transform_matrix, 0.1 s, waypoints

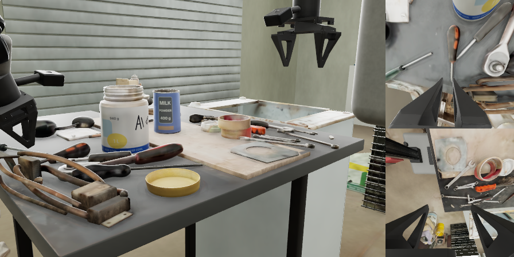R 298 -176 202, -1 0 -100, 100 2 -1, 89. L 494 368 60, 24 -32 -92, -95 -25 -16, 20. Camera -194 450 221, 81 -55 -22, -56 -83 0
right matrix: -0.017 1.000 -0.009 0.298 1.000 0.017 0.002 -0.176 0.002 -0.009 -1.000 0.202; gripper: 0.089
left matrix: 0.177 -0.955 0.239 0.494 -0.912 -0.250 -0.324 0.368 0.369 -0.160 -0.915 0.060; gripper: 0.020

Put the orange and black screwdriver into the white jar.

right matrix: -0.017 1.000 -0.009 0.296 1.000 0.017 0.002 -0.175 0.002 -0.009 -1.000 0.201
left matrix: 0.176 -0.956 0.234 0.492 -0.910 -0.248 -0.332 0.367 0.376 -0.154 -0.914 0.057; gripper: 0.022
